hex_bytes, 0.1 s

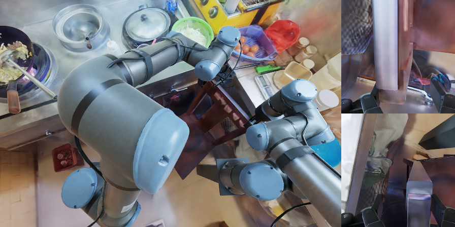R 405 687 189, 4 100 -5, -80 0 -60, 65. L 205 686 410, 1 100 0, -80 1 -60, 65. Camera 765, 2 95 32, 100 -2 0

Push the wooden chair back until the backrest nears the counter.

7F87F27FD8027FA7E64438008008008018007E1445
